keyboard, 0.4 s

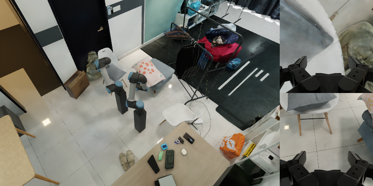R -106 2097 1796, -34 76 55, 86 0 52, 85. L -737 2142 2193, 3 88 48, -100 2 3, 85. Camera 2728, 0 80 60, 100 0 0

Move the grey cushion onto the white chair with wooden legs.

L> d22 f17 w53 k12 q17 l9 x1
